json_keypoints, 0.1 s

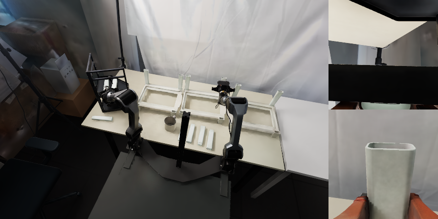R 580 -221 159, 99 -1 -15, 1 -99 12, 34. L 272 554 189, 80 32 -51, -37 93 0, 36. Camera -542 -38 1048, 64 17 -75, 25 -97 0
{"right": {"points": [460.8, -220.0, 176.9, 579.3, -194.1, 156.0, 579.8, -248.0, 162.8]}, "left": {"points": [176.5, 516.4, 250.4, 262.1, 580.2, 188.8, 282.5, 528.3, 188.7]}}

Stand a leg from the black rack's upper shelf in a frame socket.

{"right": {"points": [442.4, -239.0, 149.2, 561.7, -227.7, 137.8, 562.0, -247.7, 138.5]}, "left": {"points": [175.7, 515.3, 253.3, 268.5, 562.4, 192.7, 275.8, 543.8, 192.7]}}
